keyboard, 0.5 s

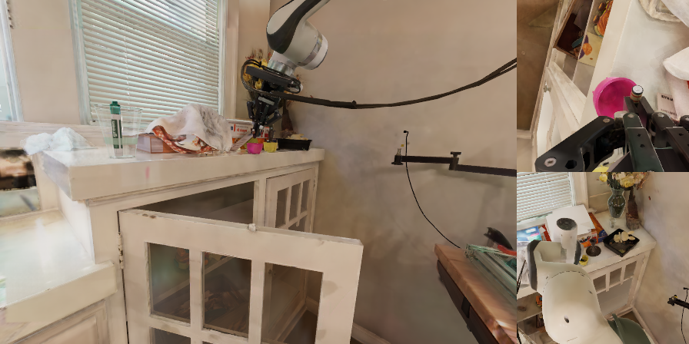R -9 -6 727, -33 94 6, -87 -33 36, 9. Camera 73, 1 18 98, 100 -5 0

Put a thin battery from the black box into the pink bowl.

> a4 f25 w2 x9
